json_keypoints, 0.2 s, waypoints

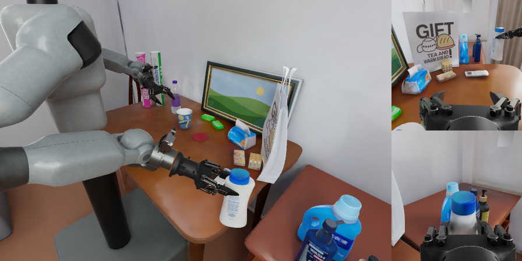R 244 -546 184, 60 -72 -35, -76 -64 1, 51. L 412 44 218, 8 -92 -38, -100 -9 -1, 88. Camera -108 -781 614, 56 65 -51, 76 -65 0
{"right": {"points": [172.5, -460.2, 226.0, 271.5, -523.6, 183.2, 217.3, -569.3, 184.2]}, "left": {"points": [402.4, 154.8, 262.8, 358.4, 39.3, 217.4, 466.3, 48.7, 218.2]}}

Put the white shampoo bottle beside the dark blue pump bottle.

{"right": {"points": [225.2, -481.0, 208.0, 296.8, -569.5, 166.9, 270.2, -585.6, 166.9]}, "left": {"points": [402.5, 154.7, 262.9, 358.0, 39.3, 217.5, 466.7, 48.7, 218.2]}}
